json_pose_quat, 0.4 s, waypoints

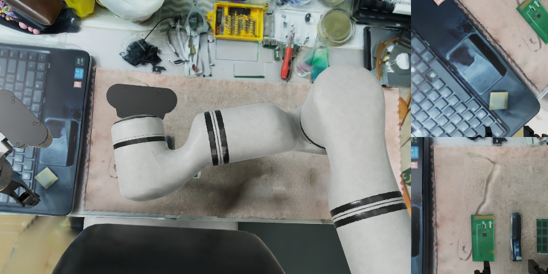R 196 38 92, 1 1 -100, 0 -100 -1, 55. L 150 259 91, -12 0 -99, -68 -73 9, 47. Camera 156 11 862, 13 -10 -99, 4 -99 10
{"right": {"position": [0.196, 0.038, 0.092], "rotation": [0.005, -1.000, 0.002, -0.003], "gripper": 0.055}, "left": {"position": [0.150, 0.259, 0.091], "rotation": [0.024, 0.928, -0.369, -0.056], "gripper": 0.047}}

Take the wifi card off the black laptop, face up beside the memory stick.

{"right": {"position": [0.195, 0.023, 0.097], "rotation": [0.002, -1.000, 0.004, 0.000], "gripper": 0.057}, "left": {"position": [0.151, 0.257, 0.090], "rotation": [0.023, 0.928, -0.367, -0.057], "gripper": 0.046}}
